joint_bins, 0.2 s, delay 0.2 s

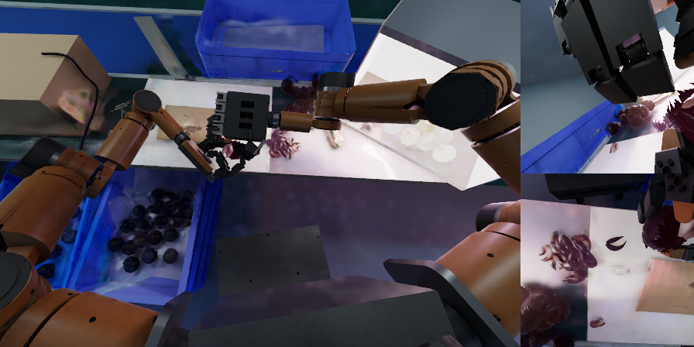R joints 9 91 114 48 -69 -51 14, 553 114 147, 13 12 -98, -73 -65 -18, 51, tips -95 -75 148, -106 -128 153, -79 -143 151, -37 -90 42, -19 -109 35. L joints -147 -66 -57 38 -104 -113 33, 556 98 85, 52 -85 -4, -84 -52 13, 44, tips -94 72 150, -111 132 146, -79 141 146, -36 90 43, -18 109 35. Torso joints 360. Base. Head 20 45. Camera 186 70 742, 37 -6 -93, -14 -99 1

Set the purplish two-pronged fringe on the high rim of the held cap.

133 126 128 131 126 129 130 85 128 128 128 128 128 128 128 128 128 128 128 128 128 128 128 128 128 128 128 128 128 128 71 128 128 128 128 128 128 128 128 128 128 128 128 128 128 128 128 128 128 128 128 128
